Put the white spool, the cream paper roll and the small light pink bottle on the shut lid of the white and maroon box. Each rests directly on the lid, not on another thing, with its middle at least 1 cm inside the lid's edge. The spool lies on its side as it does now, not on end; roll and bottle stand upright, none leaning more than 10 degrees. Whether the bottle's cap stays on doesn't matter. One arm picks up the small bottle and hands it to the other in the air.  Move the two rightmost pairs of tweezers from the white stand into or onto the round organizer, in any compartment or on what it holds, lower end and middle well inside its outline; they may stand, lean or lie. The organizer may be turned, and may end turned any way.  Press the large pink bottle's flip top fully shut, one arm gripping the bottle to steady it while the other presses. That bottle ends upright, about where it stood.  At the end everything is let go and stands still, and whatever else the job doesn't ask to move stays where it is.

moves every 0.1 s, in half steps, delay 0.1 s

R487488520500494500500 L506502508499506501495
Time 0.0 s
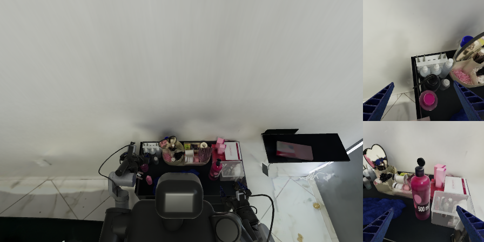C556 R566795344473526593596501528104e584734224 L434797392512558581599499486104e424793286

R475476542500488500500 L512502516499512501495
R466464556501484499500 L512504522499514501488e445486525
R465466554501484499500 L511504524497514503491e433482526
R463466556503484500500 L514506523496516504495
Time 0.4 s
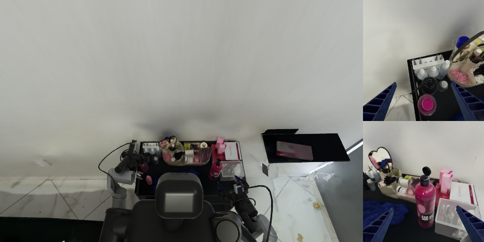C556 R561790352466527590594501535104e592734231 L436797395518559579598499479093e418792289

R478478537501490499500 L511502515499510501500
R476480535501490499500 L509504517499508501489
R468478547499488499500 L515504522497514500489e466482529
R459470557500486497500 L518504527497516503494e462478533
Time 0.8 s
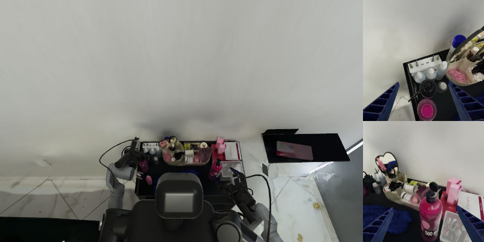C556 R555786361459527587590500543104e600734241 L439798399524560576595500470083e413789294

R472478537500490497500 L508504518497510503500
R471488535497492497490 L514504515499512501489
R461494549496494496490 L515506522497516503489
R452490556496490496494 L516506528497516503494
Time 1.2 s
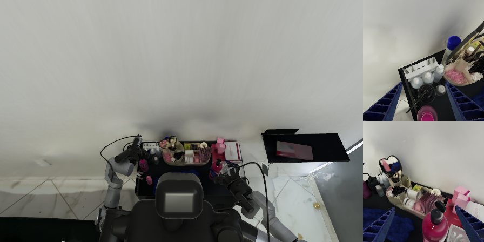C556 R549783370454529584587499549097e608733255 L442799403531562572592501460073e408786299

R468494533496494499500 L511504518499510501500
R471506533494498495488 L509504517499510501489
R457518539490500493488 L515506522497516503489
R444514547488498492493 L518506527497516503494
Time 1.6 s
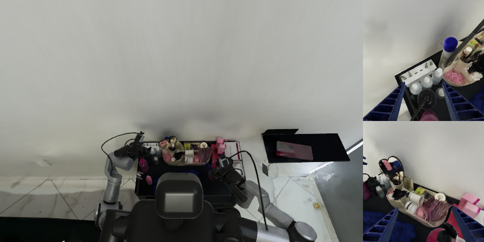C556 R541783378452535581586499551087e612733271 L445800407537563568588502452062e407784305

R463510529493498496500 L511506518499510501500
R464516522493502493491 L512506516499510501488
R456536525487508491491 L514508521497514503488
R439532529485506492495 L517508526497518503494
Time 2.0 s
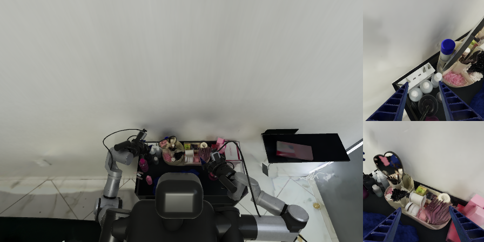C556 R533787385456544579587498550077e611737287 L448801411542565564582502443051e406781310

R460520518490504496500 L509506517499510501500
R467526510491508495500 L509508517499510501491
R464550508485514492500 L515514522499516504491
R449556508484512494500 L517514526499516504495
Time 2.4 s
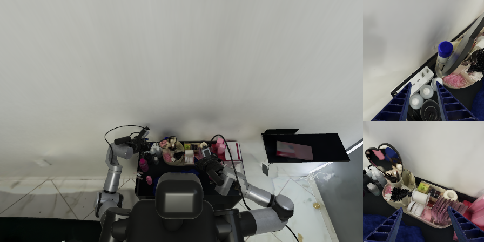C556 R524794388463553577590498544075e605750300 L451803415547566559576503435042e407777316

R469536507490508496500 L512508516499510501500
R476540505491510498495 L511512518497510503489
R476556508488514495495 L514520523497514503489
R466568505484514497500 L517524526497516503494
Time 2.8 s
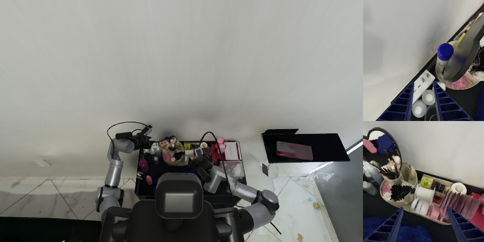C556 R518804390472560575593499536072e595762308 L454805420551568553569504428032e408774322

R479540505491508498500 L511518515499510501500
R485542511491508498500 L509524511499506501488
R490552520491510498500 L509536511499508501488
R488556519491508498500 L512538511499508501493
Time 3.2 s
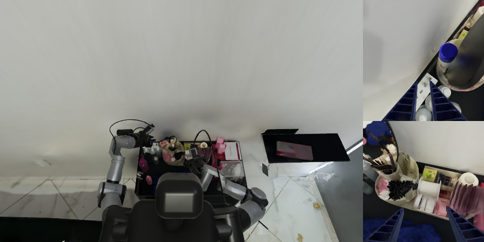C556 R513814392478566572596500530070e585769313 L456810423554569549563505423020e411771326

R491546516493506499500 L508532510499506501500
R492524509 L506516505
R499516513 L501514501
R500516518 L503516500
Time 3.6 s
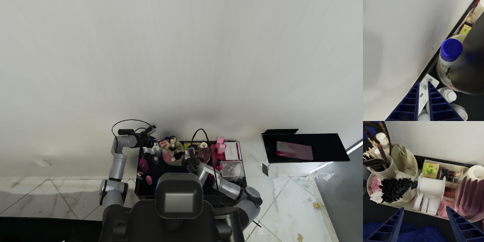C556 R512822395481569570597500526070e580772314 L457815425555569547561505421016e413770328

R501518517 L501518499
R499516513499502499500 L501516499
R501514511 L501512499
R500510508 L501510499e489494501
